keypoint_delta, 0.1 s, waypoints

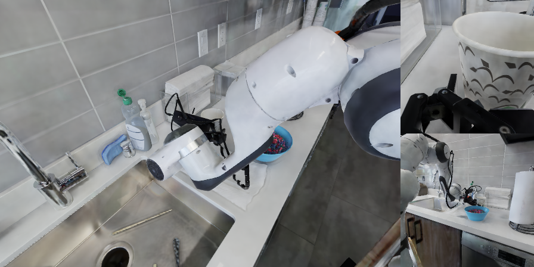R 29 486 610, 49 25 83, 86 -1 -51, 88. Camera 700, -4 64 76, 100 5 0

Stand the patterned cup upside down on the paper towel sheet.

R501498497507496496490499508
